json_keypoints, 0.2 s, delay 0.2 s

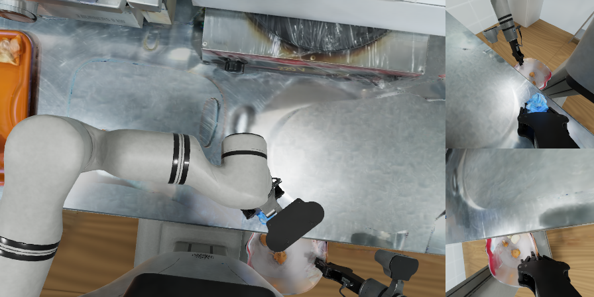R 10 -295 -61, 9 49 -87, -15 -86 -49, 4. L 158 -114 74, -29 -26 -92, -68 73 0, 37. Camera 278 15 808, -2 -4 -100, 12 -99 4
{"right": {"points": [-0.9, -353.0, 42.9, 11.4, -284.4, -55.6, 7.7, -305.0, -67.4]}, "left": {"points": [192.0, -83.1, 184.2, 138.4, -93.5, 73.6, 177.0, -135.2, 73.4]}}

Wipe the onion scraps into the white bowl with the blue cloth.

{"right": {"points": [-1.0, -352.9, 42.7, 11.0, -286.1, -56.8, 7.9, -303.3, -66.7]}, "left": {"points": [214.0, -33.8, 183.7, 176.9, -61.5, 72.5, 192.0, -74.7, 72.6]}}
